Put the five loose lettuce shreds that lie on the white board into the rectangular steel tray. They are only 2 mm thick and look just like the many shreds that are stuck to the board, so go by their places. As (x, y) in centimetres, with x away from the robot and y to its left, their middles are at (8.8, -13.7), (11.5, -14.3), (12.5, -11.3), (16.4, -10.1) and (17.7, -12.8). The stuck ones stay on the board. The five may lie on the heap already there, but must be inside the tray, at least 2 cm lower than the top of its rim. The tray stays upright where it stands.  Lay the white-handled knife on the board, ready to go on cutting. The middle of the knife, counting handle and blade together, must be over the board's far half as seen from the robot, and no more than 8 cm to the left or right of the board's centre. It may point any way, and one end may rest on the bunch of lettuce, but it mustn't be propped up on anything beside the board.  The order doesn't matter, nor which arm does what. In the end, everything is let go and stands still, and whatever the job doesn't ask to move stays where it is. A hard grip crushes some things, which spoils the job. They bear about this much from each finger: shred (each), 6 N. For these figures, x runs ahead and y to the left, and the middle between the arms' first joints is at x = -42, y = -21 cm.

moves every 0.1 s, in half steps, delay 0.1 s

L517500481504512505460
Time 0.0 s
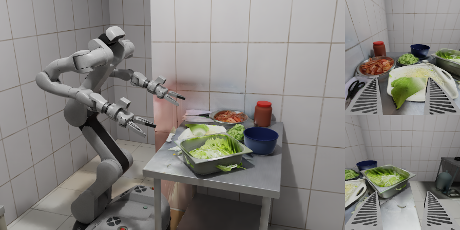C520 R470665630588535468466501406119e325615704 L512664754587538469466501406118e360609811

L532500463508522510460
L546494445508530512460
L553492439508534512460
L556490438508534510460
L557488439508534510478
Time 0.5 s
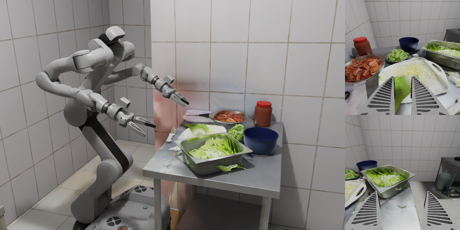C520 R470665630588535468466501406119e325615704 L520666744573550454446502416034e382631818

L558492441510534511493
L561492444510532511500
L560492449512532511500
L558496450512534511500
L560500466522528509500e691380560
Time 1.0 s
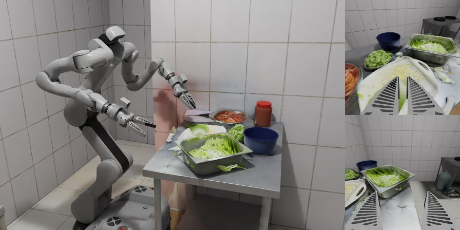C520 R470665630588535468466501406119e325615704 L530667728549561438423498437019e430639827

L560496477528522507500
L556498478534520505500e673348509
L566488487534516501500
L569478486532516499500
L567472480530516500500e630364441
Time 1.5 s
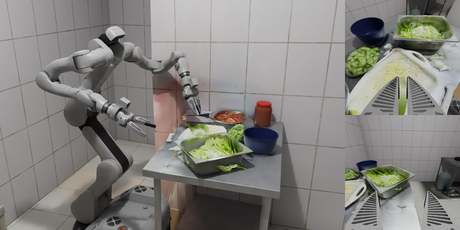C520 R470665630588535468466501406119e325615704 L536673718527580447410501456019e472610830

L570470475530516500500e623358422
L572468470532518501500e618350403
L569468463535520502500e612344380
L574466459537522502500e601346354
L573468459539524501500e582356337
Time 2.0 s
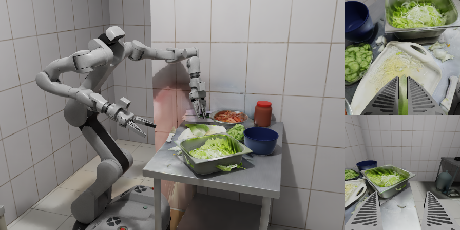C520 R470665630588535468466501406119e325615704 L542678712512593465405501470019e496586811

L570466458537526502500e557368327
L556466455532524501500e529388331
L538478452527522503500
L531500455523520505500
L526516455523518505500
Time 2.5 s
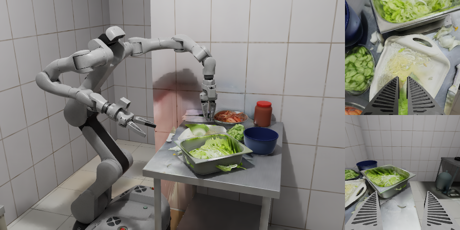C520 R470665630588535468466501406119e325615704 L552679707501600493401500489019e507563773

L519538459513512502500
L514550463502506499500
L507558483
L505550490
L504528494
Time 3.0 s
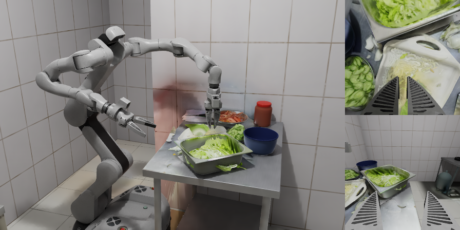C520 R470665630588535468466501406119e325615704 L556689699499600501400499496019e505567752

L502524499
L502526499
L502526499e498510488
L502522499e496506489
L503514497
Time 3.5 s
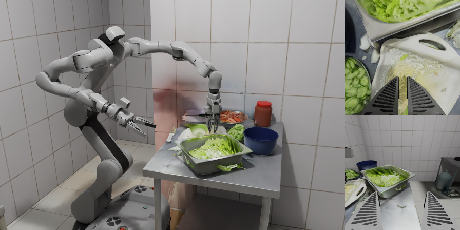C520 R470665630588535468466501406119e325615704 L556696699499600501400499496019e505571749

L501510497
L500512500
L500514500
L500514500
L500512500
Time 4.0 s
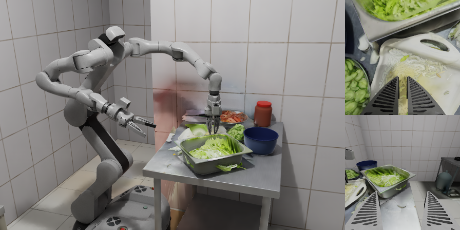C520 R470665630588535468466501406119e325615704 L556698699499600501400499496019e504572748

L501508502
L501504502
hold
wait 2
L500510500
L500516500
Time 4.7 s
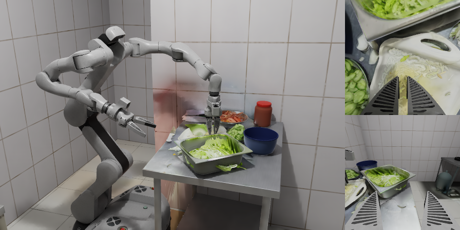C520 R470665630588535468466501406119e325615704 L556699699499600501400499496019e504573748

L500518500
L500516500
L503514501
L503512501
L503512501
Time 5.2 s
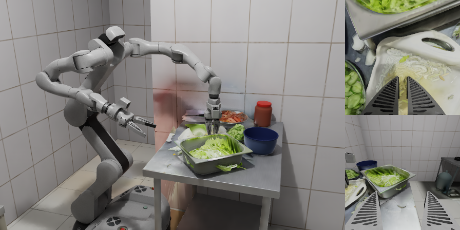C520 R470665630588535468466501406119e325615704 L556703699499600501400499496019e504576747

L502508499
L502506499
L504506501
L504506501
L503504501
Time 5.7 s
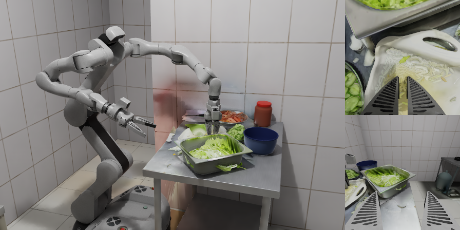C520 R470665630588535468466501406119e325615704 L556705699499600501400499496019e504577746

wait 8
L500502500
L500504500
hold
hold
hold
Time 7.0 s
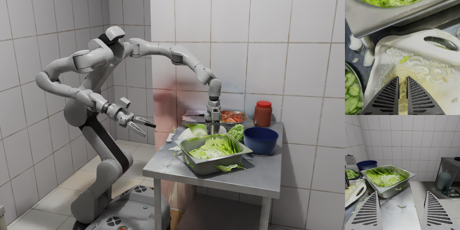C520 R470665630588535468466501406119e325615704 L556706699499600501400499496019e504578746

hold
hold
hold
L500500500500502500489
L500500500500502500489
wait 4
L499468492497512497500
L498438484495522491500
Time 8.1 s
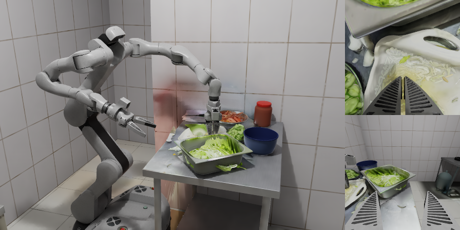C520 R470665630588535468466501406119e325615704 L556705698499600501400499499006e504576747

L503414467492528488500
L500404451492530488500
L500412434491532486500
L496426429492532484500
L491434416492530484500
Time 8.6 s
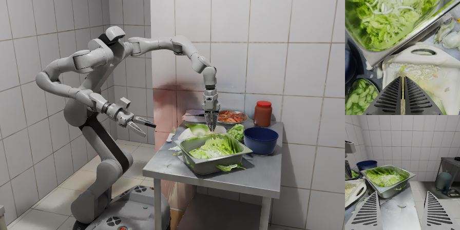C520 R470665630588535468466501406119e325615704 L554686688508599494403510524006e505563754

L492434405493530486500e490480482
L490436400493530486500e486484473
L480446403493528487500
L485442404493526487500
L488440407493526487500
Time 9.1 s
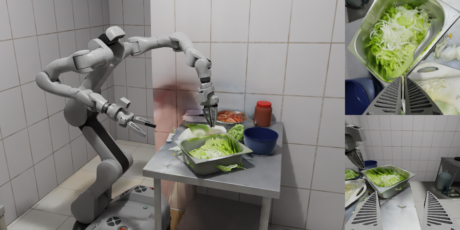C520 R470665630588535468466501406119e325615704 L552671665518597485415523546006e502557749

L493462443497516492500
L496484478
L501496496e503504503
Le505506507
L499504503
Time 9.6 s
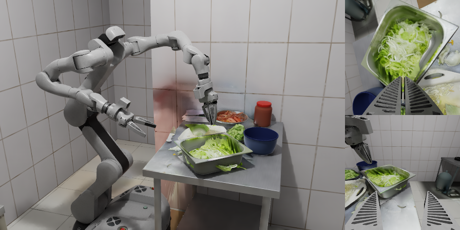C520 R470665630588535468466501406119e325615704 L551665655521596481421528554006e499555745

hold
hold
hold
L505528490
L509554478
L503550480
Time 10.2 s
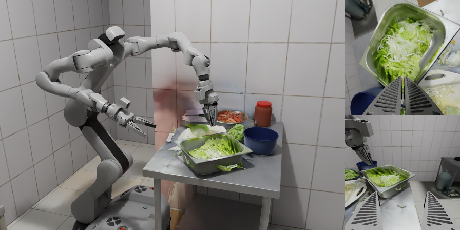C520 R470665630588535468466501406119e325615704 L552668655521596481420528553006e499558743

L502554480
L507564478
L504564482
L500564483
L503570484
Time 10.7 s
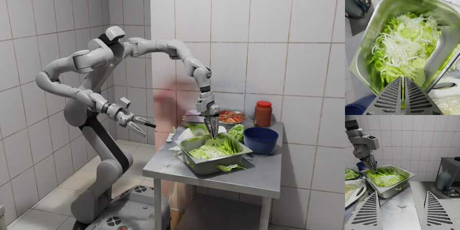C520 R470665630588535468466501406119e325615704 L553682650521596481420528553006e498568736

L499548490500502500515e499540490
L496522495500502500515e503520501
L494510502500500500509
L499504504
L500460511
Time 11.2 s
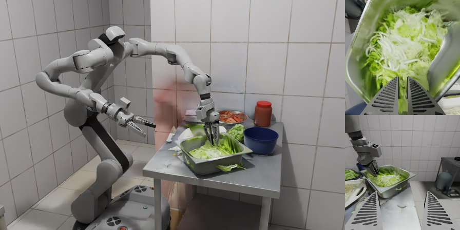C520 R470665630588535468466501406119e325615704 L553690648521596481420528554019e497574734

L498420520
L500418540503508501500
L498438560508516504500
L496468572510524505500
L496484572510526503500
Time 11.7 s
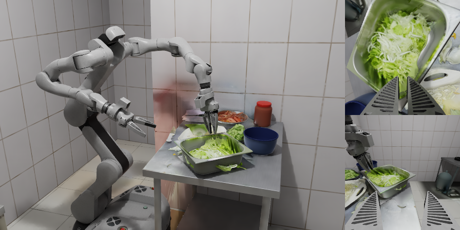C520 R470665630588535468466501406119e325615704 L551677658517597483424524561020e501564744

L494494561508522504500
L494496561508522504500
L494500568510524503500
L492502573510524503500
L495498546505514502500
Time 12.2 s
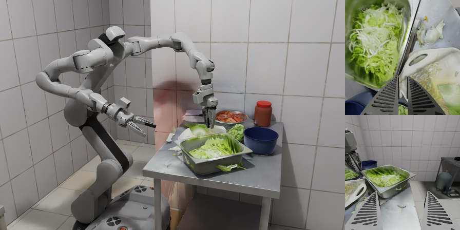C520 R470665630588535468466501406119e325615704 L549677676511599489438516577020e504559756

L495504546508518504500
L492514560512528504500
L493512551510522503500
L495522544508518504500
L493536551508520506500e501500502
